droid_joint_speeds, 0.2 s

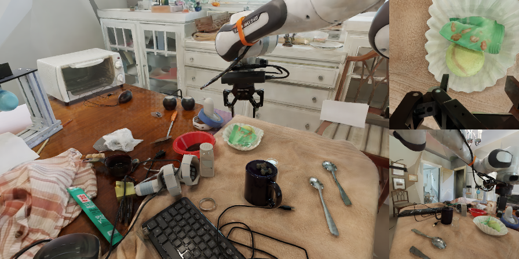R joints 12 52 -44 -80 35 109 37, 649 -229 102, -13 6 -99, 96 27 -11, 72. Camera 378 533 518, 46 -72 -51, -85 -53 -2

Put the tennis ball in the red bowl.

[0.30, -0.28, -0.02, -0.79, 0.29, 0.99, -0.29, 0.18]
